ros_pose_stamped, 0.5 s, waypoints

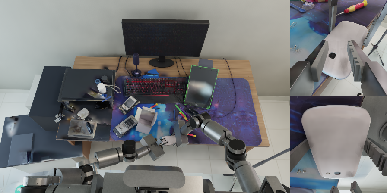R 410 -139 15, -2 28 -96, -99 -13 -1, 62. L 390 -81 40, 51 -70 -49, -80 -59 1, 22. Camera -44 12 1402, 48 3 -87, 4 -100 -1
right_pose: {position: {x: 0.4105, y: -0.1392, z: 0.0149}, orientation: {x: -0.744, y: 0.653, z: 0.102, w: 0.098}}
right_gripper: {position: 0.0619}
left_pose: {position: {x: 0.3904, y: -0.0815, z: 0.0400}, orientation: {x: 0.772, y: -0.386, z: 0.448, w: 0.232}}
left_gripper: {position: 0.0217}

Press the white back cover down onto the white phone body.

right_pose: {position: {x: 0.4094, y: -0.1368, z: 0.0154}, orientation: {x: -0.743, y: 0.653, z: 0.104, w: 0.099}}
right_gripper: {position: 0.0589}
left_pose: {position: {x: 0.3838, y: -0.0763, z: 0.0580}, orientation: {x: 0.774, y: -0.385, z: 0.447, w: 0.232}}
left_gripper: {position: 0.0204}
